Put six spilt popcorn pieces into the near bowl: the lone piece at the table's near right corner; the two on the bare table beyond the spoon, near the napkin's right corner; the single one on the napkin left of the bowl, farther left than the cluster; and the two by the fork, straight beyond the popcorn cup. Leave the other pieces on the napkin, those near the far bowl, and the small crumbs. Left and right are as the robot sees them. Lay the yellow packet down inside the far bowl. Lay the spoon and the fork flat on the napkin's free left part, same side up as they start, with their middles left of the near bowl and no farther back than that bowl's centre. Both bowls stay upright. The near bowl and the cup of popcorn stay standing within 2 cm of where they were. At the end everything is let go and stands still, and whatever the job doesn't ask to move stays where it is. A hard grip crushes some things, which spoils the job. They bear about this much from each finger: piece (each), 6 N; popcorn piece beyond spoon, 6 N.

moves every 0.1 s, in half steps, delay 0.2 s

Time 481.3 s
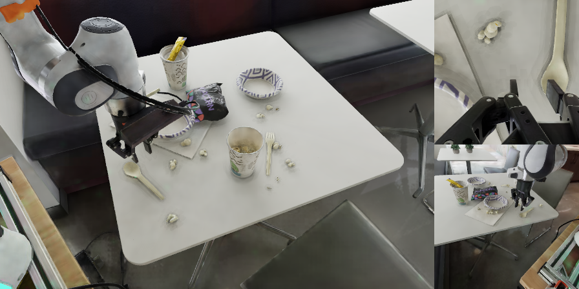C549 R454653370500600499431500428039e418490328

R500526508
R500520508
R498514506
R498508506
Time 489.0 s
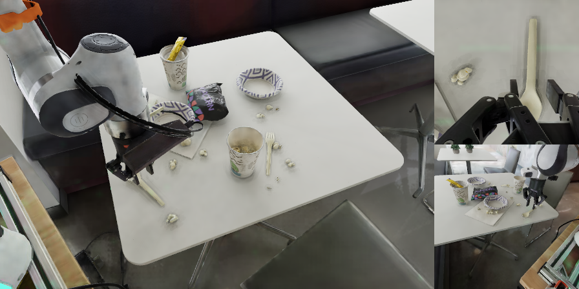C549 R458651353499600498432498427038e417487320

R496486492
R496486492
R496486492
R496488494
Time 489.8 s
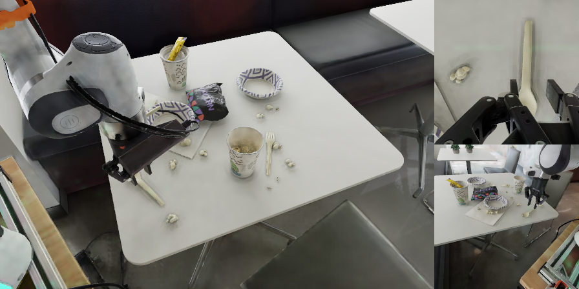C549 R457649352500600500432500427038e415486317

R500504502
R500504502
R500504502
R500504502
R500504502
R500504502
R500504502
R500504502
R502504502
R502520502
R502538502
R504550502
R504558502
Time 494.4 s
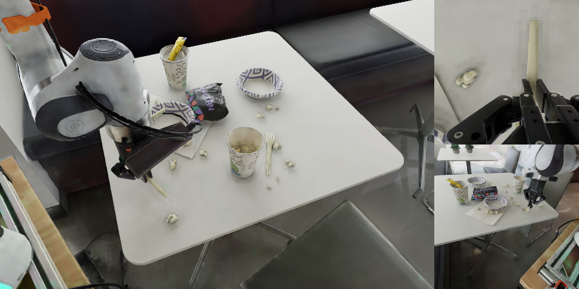C549 R459652353501600501432501427012e419488321

R482480490
R486480492
R492482496
R496488500
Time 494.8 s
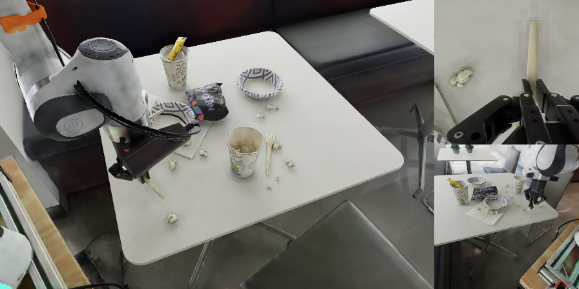C549 R458651352499600500432500427012e418487320

R500494500
hold
R502504500
R502506500
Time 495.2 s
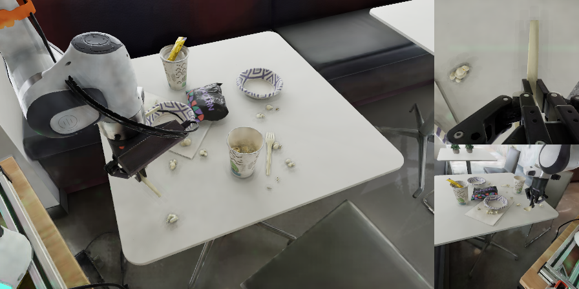C549 R457648352500600500432500427012e415486317

R502506502
R502506502
R502506502
R502506502
R502506502
R502506502
R504504502
R504504502
R506502504
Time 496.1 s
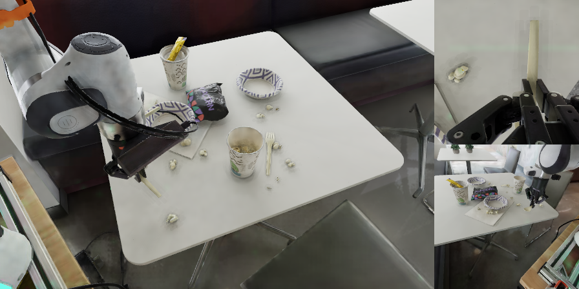C549 R456649351499600500432499427012e415486317

R506502504
R504500504
hold
R498496512
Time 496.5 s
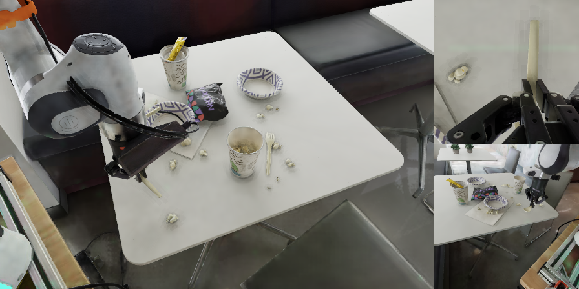C549 R457649352499600500432499427012e415486318

R494490524
R485482556500512498490
R475474586500524500490
R461470624500552502490
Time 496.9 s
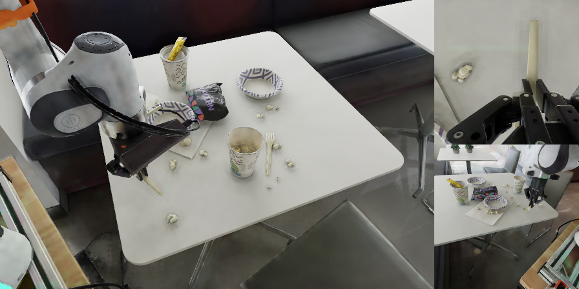C549 R457649354500600500431500427012e415486318

R452468651500572502490
R446472671498596502490
R444480679498612502490
R446494681498622504490
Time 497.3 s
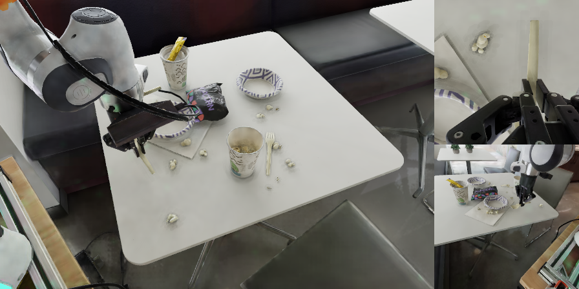C549 R453645371501600502415501447012e413486321

R459504638496596504490e507526568
R458514646496602504490e509536582
R460526646496600504490
R462536652496600504490
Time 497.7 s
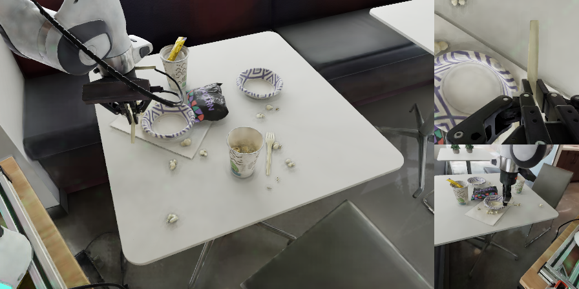C549 R446642394501600502400501494012e412488328

R469552636494582502490
R475564618494566502490
R483568584494544502490
R491568560494528502490
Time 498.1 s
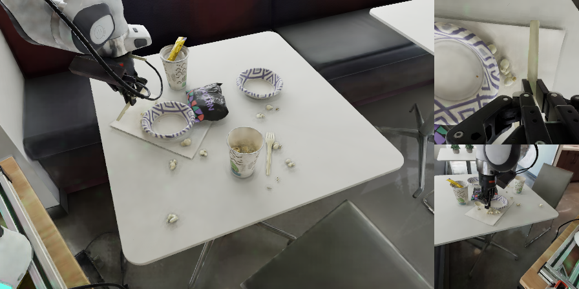C549 R440645416501600503408499539012e412495341

R496556534494516502490
R498542520496510502490
R498528512498506502490
R496518508
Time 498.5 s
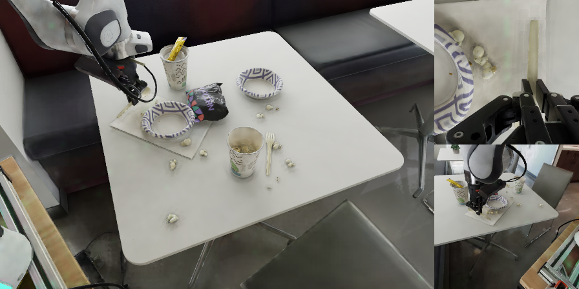C549 R438655425501600501414500552012e413502351

R496510506
R496506504
R494506502
R494506502
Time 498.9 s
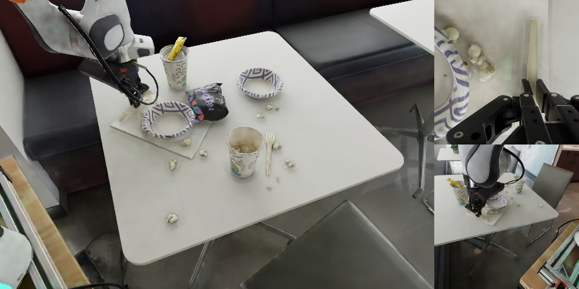C549 R439658426501600500415500552012e414505354

R494504502
R494504502
R494502504500504502514
R494502504500504502508
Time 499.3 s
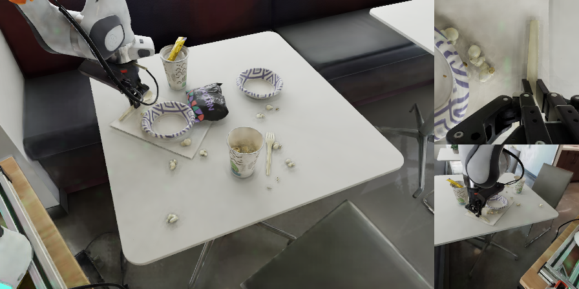C549 R439658426500600500415500552012e414505354

R494502502500504500508
R496502502
hold
hold
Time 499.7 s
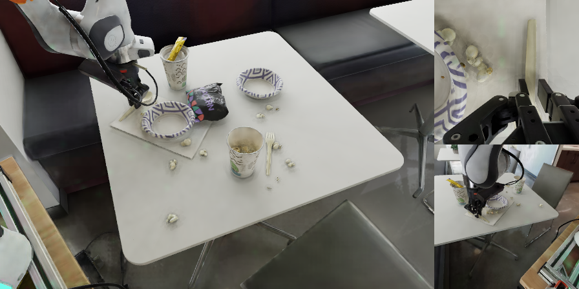C549 R438658426500600500416500554019e414505354

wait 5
R500488500
R502476500
R512448502500482500500
R524422500500466502500
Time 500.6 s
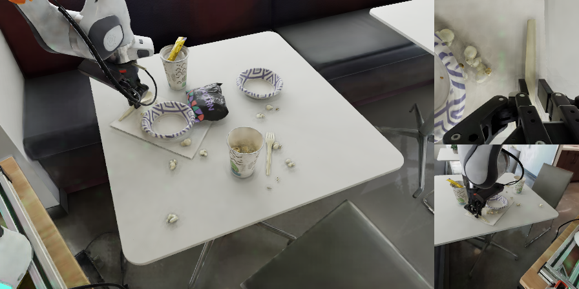C549 R438658426500600500416500554019e413505354

R548406501498446502506
R568398499496432502506
R578422497496440502500
R578450497496452500500
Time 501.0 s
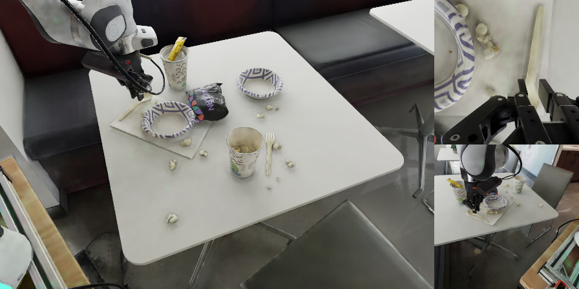C549 R442651429501600502409500541023e414503352

R554482495496470500500
R532502492496480502500
R510508494496486502500
R502508496494490502500
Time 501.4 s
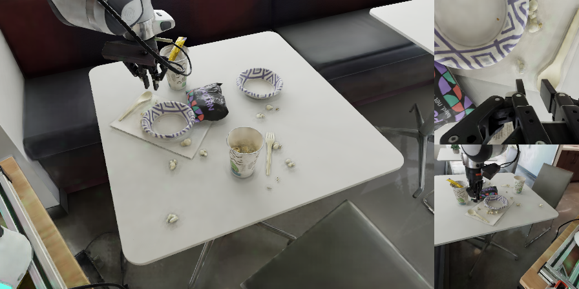C549 R454644430501600502403500522025e418501348

R500504496496492502500
R500500496496492502500
R502498494496492500500
R502496494496492500500
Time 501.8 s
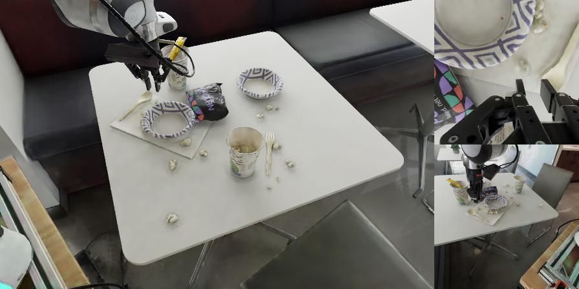C549 R454645430500600502402500521025e419502348

R502496494496494500500
R502496496
hold
hold
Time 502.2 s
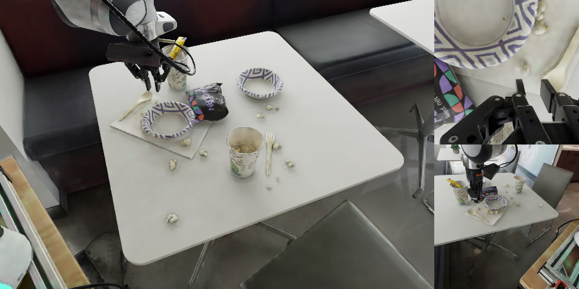C549 R454645430500600500402500518025e419502348

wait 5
R500514496500496500500
R498528494500492500500
R498546492500488500500
R500560492502488500500
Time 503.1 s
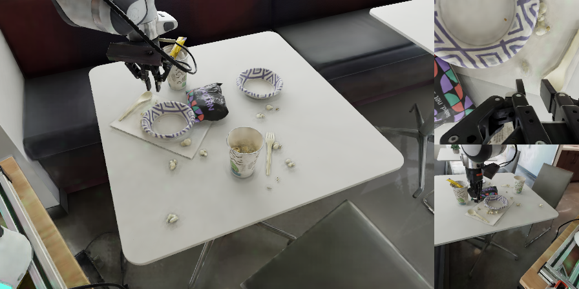C549 R454645429500600500401500516025e420502348

R502564496504490500500
R504564502506494500500
R504552506506496498500
R504542510506498498500
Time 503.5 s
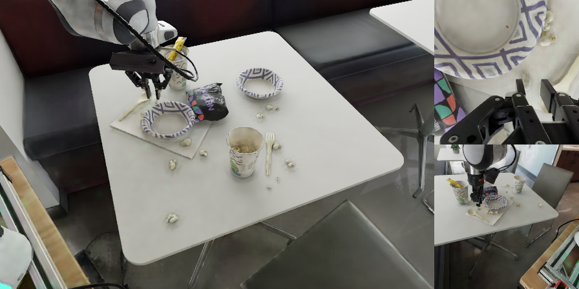C549 R454652427499600498401500511025e421505351

R506528512506498498500
R506520514506500498500
R506514514506500498500
R506510514506500498500
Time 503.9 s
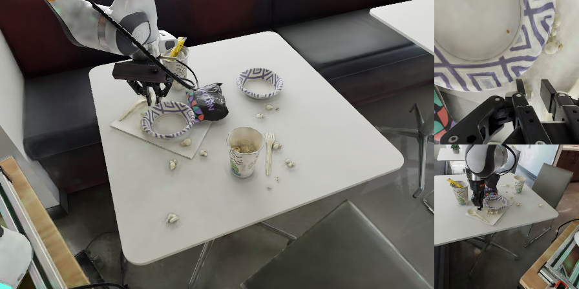C549 R453657426499600497400499510025e423508353

R506510514506500498500
R506508512506500498500
R506508512506500498500
R506508512506500498500
R504508508
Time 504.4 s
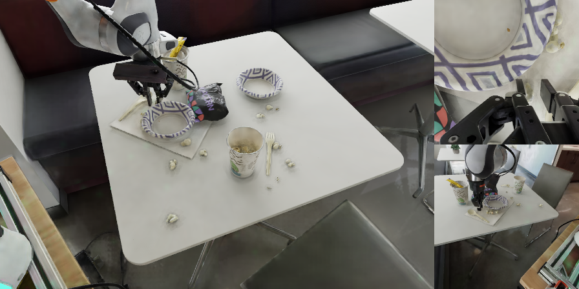C549 R454658427499600498400499510025e423508354

R504506506
R502504502
hold
hold
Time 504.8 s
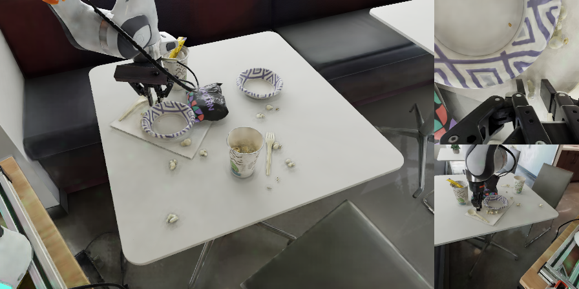C549 R454659428500600500400500510025e423509354

hold
hold
R500498500500500500485
R500498500500500500485
R500498498500500500489
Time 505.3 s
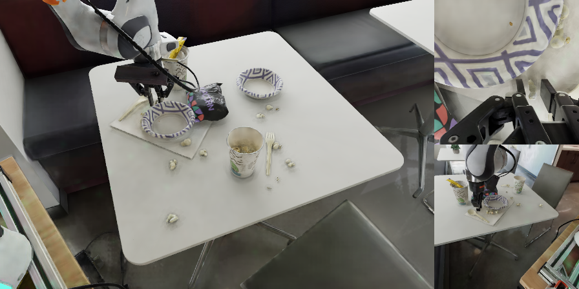C549 R454659428500600500400500510023e424509354

hold
R498488496
R496478492
R496460492
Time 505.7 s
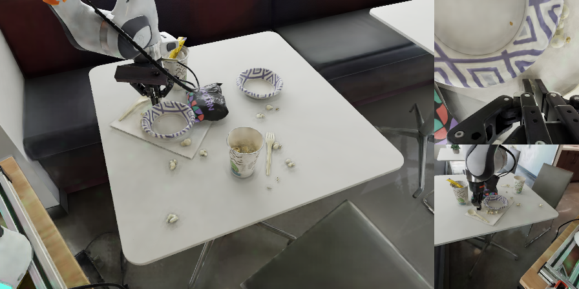C549 R454659428500600500400500510010e424509354

R496444494
R496430492
R492426488
R490432482
R488444478494500504500
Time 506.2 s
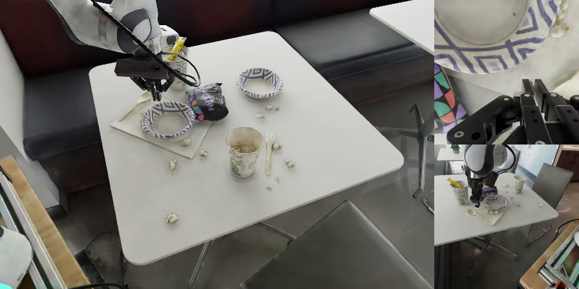C549 R456654430501600502400501510010e423507352

R486458476494500504500
R484470474494500504500
R484478474496500504500
R482484474496502504500
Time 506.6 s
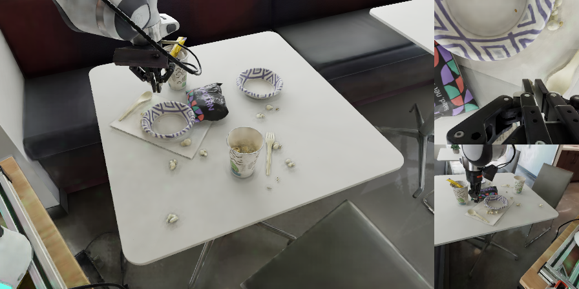C549 R456647431501600502400501509010e421504349

R484486474496502504500
R484486476
R484486478
R484486480
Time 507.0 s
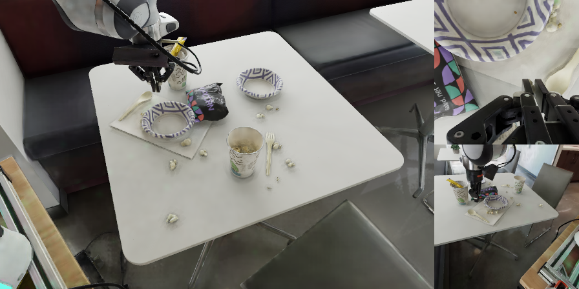C549 R456647431501600502400501509010e421503349

R486486482
R490488486
R494492492
R498498496
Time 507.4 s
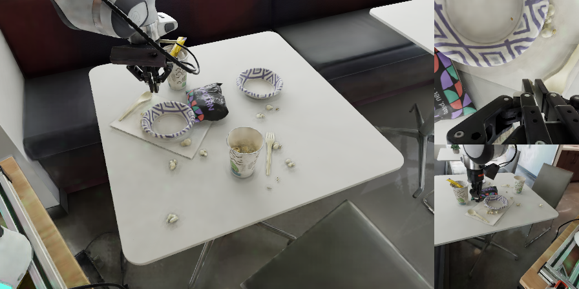C549 R455645429500600501400500510010e421502348

hold
R500504502
R502504504
R502504504
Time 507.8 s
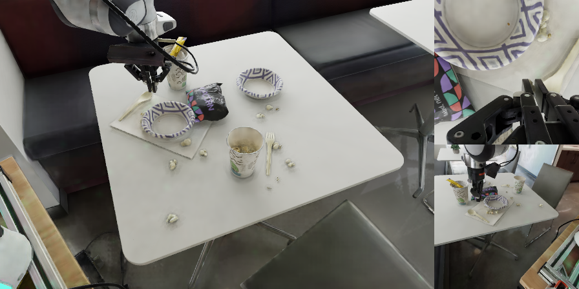C549 R454644427500600500401500510010e420501346

R502504504
R502504504
R502504504
R502504504
R502504504
R512500496
R522496486
R548496461500522500500
R571496437500544500500
R583512419500568498500
R587524411498584498500
R567538429500576496500
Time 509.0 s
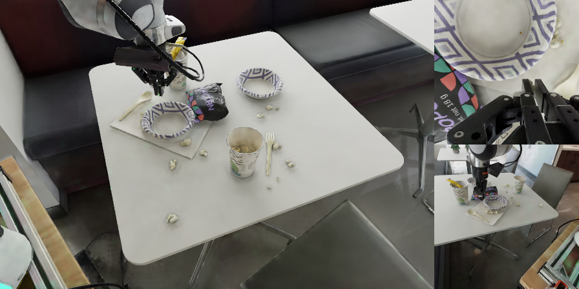C549 R461645423498600500402498521010e422501345

R549550451502562494500
R528552474504540494500
R516552490502524494500
R510542498502514496500
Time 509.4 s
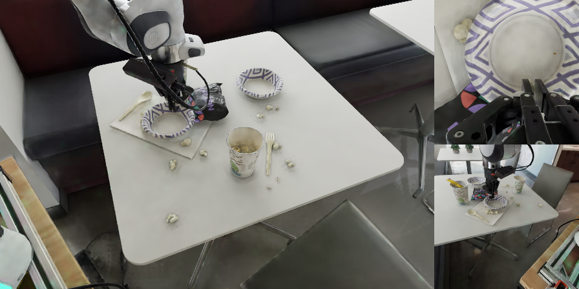C549 R471650411498600499415499553010e425501344

R510532504502508494500
R512520506504506494500
R514514508504506494500
R514510508504506494500
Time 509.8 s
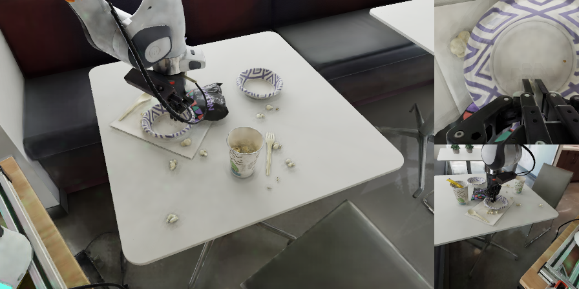C549 R471655409498600499418499557010e427504347

R512508508502506494500
R512508508502504496500
R512506508502504496500
R512506508502504496507
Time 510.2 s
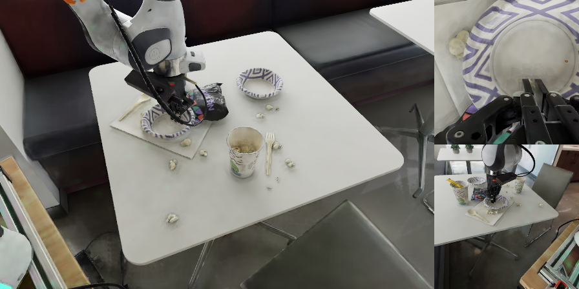C549 R472656409498600499418499558010e427505347

R512506508502504496507
R512506508502504496505
R510506506
R506504504
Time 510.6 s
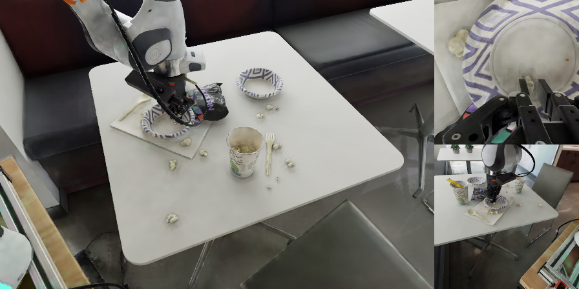C549 R472656410498600500419499559018e427505347

hold
hold
hold
hold
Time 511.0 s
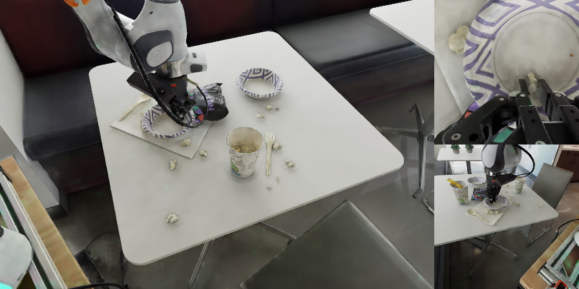C549 R473657410499600500420499560018e427506348

hold
hold
hold
hold
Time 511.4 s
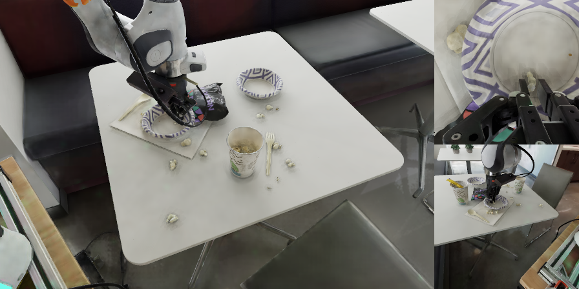C549 R473657411500600500420500560018e427505348

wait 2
R500486494
R500474492
R500448466
R501424440500502500500
R497414386500506500518
R492410342498508502518
R488422308498508504515
